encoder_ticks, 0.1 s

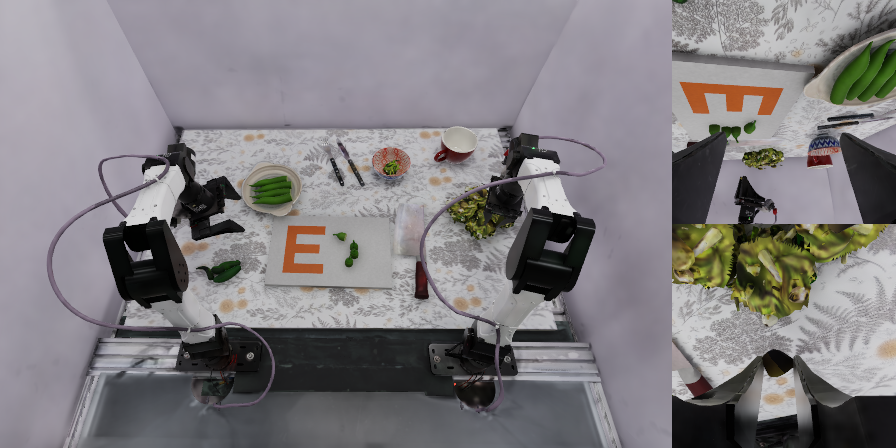R joints -14 102 83 -60 1 6, 330 -384 109, 20 -7 -98, -33 -94 0, 23. L joints 10 96 78 -67 16 -93, 329 284 134, 13 -26 -96, 97 24 7, 93. Camera -198 2 934, 53 2 -85, 2 -100 -2
1886,3206,2992,1368,2057,2112,23,2165,3138,2935,1283,2233,988,93

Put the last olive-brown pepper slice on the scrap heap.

1895,3254,3022,1395,2060,2109,16,2165,3138,2935,1283,2233,988,93
